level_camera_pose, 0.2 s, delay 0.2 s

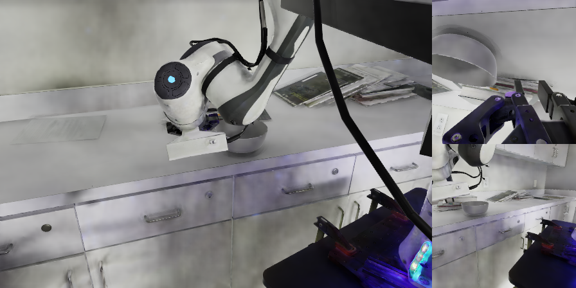R -53 388 837, 8 65 75, -98 18 -6, 25. Camera 504, 0 45 89, 100 0 0
R487597459508565575402518494025

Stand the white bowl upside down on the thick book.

R495591480515538591402516509025
